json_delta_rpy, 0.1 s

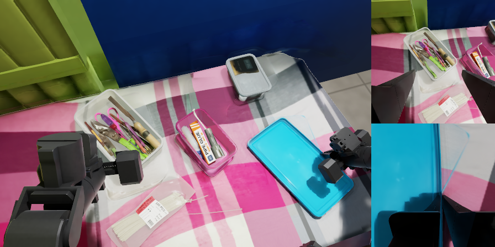R 250 -479 24, 39 15 -91, 36 -93 0, 3. L 347 135 248, 62 -15 -77, -17 -98 6, 78. Camera 149 7 771, 40 -12 -91, -28 -96 0

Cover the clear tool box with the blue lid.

{"right": {"grip": 0.00}, "left": {"position": {"x": -0.7, "y": 12.1, "z": 4.5}, "rotation": {"roll": 0.6, "pitch": -0.8, "yaw": -0.5}, "grip": 0.99}}
